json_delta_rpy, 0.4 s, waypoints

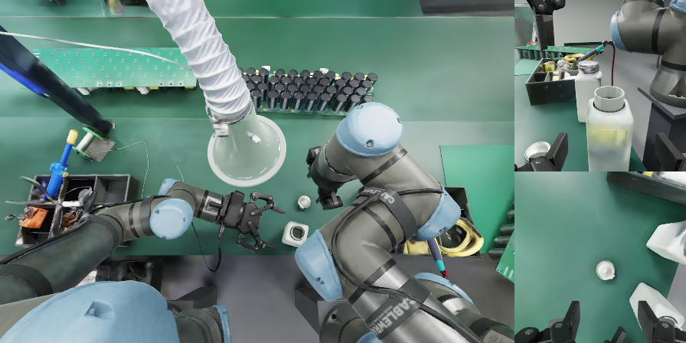R 356 -150 179, 0 0 -100, -97 -25 0, 62. L 264 -67 93, -27 -93 -24, -96 28 0, 88. Camera 189 -1 790, 32 0 -95, 0 -100 0

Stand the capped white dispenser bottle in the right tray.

{"right": {"position": {"x": -0.2, "y": 0.0, "z": 0.0}}, "left": {"position": {"x": 4.2, "y": 16.8, "z": 12.9}, "rotation": {"roll": -0.2, "pitch": 0.2, "yaw": 0.0}}}
